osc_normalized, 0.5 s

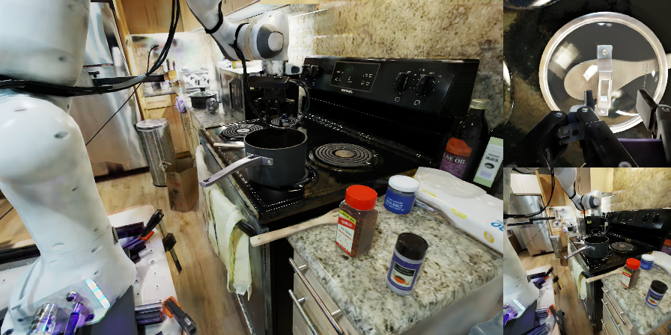R 598 257 94, -2 1 -100, -60 80 2, 46. Camera 138 -474 361, 39 80 -45, 88 -46 -6

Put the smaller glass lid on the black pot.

[0.001, 0.000, 0.002, 0.000, 0.000, 0.000, -0.04]
